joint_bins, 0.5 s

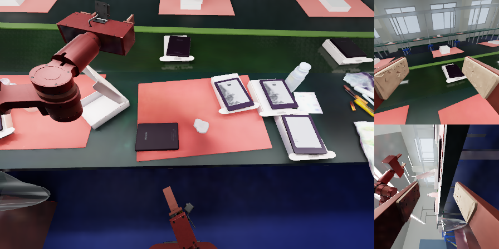R joints 134 -95 -153 -67 70 -41 27, 468 39 15, 91 41 0, 0 0 -100, 48. L joints -42 71 18 -87 -1 58 -99, 890 172 312, 98 -15 -14, -17 -98 -11, 74. Base. Head 0 60. Camera 402 -2 560, 50 -4 -87, -3 -100 3

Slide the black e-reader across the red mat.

128 128 128 128 128 128 128 158 184 189 86 169 44 215 115 255 128 128 128 128 128
